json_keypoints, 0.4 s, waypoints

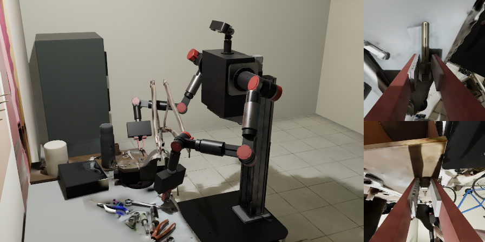R 424 -218 16, 7 59 -81, -99 11 0, 16. L 445 319 -1, 11 -24 -96, -91 -41 0, 17. Camera 864 1674 889, -32 -88 -34, -94 34 0
{"right": {"points": [415.5, -288.2, 112.9, 441.3, -219.5, 16.2, 406.0, -215.6, 16.1]}, "left": {"points": [432.3, 348.1, 114.8, 428.4, 311.9, -1.0, 462.3, 327.0, -1.0]}}

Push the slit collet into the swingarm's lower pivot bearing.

{"right": {"points": [409.4, -296.5, 149.2, 427.5, -228.5, 51.5, 407.6, -227.3, 50.7]}, "left": {"points": [422.5, 345.5, 138.3, 424.1, 309.6, 23.4, 442.4, 317.7, 22.9]}}
